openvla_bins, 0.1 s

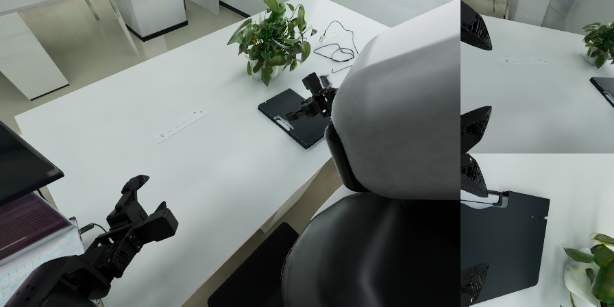R 295 -205 998, -31 -10 94, 77 -61 19, 92. L -209 102 602, 9 -37 92, 41 86 30, 80. Camera 798, 0 -55 -83

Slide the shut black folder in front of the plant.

128 127 124 128 128 128 254 128 128 128 128 128 128 221
